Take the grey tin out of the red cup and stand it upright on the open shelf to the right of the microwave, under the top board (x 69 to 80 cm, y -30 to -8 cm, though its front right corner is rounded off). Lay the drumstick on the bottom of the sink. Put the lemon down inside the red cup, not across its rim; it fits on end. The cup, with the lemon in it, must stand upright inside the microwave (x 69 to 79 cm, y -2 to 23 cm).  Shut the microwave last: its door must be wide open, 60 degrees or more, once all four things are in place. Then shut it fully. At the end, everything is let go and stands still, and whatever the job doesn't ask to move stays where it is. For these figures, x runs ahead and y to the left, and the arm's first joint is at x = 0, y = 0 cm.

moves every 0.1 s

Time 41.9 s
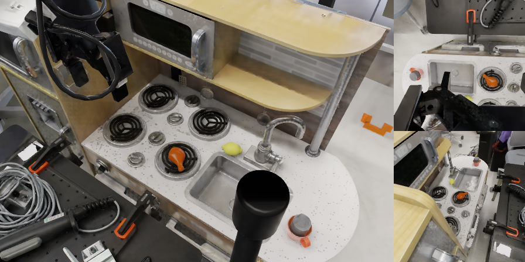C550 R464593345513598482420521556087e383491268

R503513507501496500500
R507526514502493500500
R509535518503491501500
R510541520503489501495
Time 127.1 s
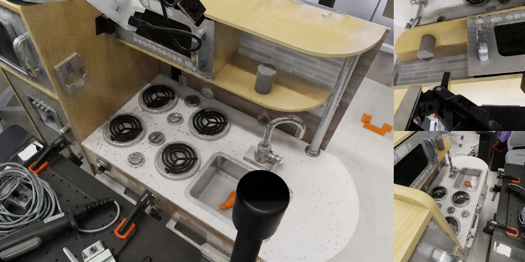C550 R495592401540584537432501573087e409491294

hold
hold
hold
hold
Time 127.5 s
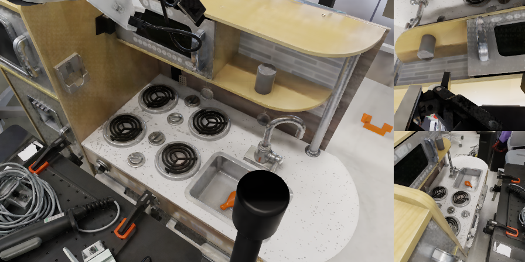C550 R495593401540584537432501573087e409491294

hold
hold
hold
hold
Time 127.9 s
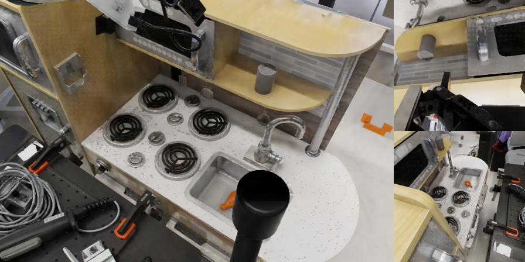C550 R495593401540584537432501573087e409491294

hold
hold
hold
hold
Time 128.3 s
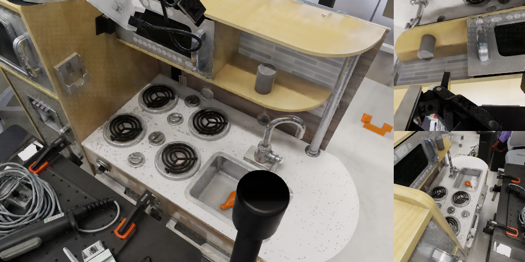C550 R495593401540584537432501573087e409491294

done
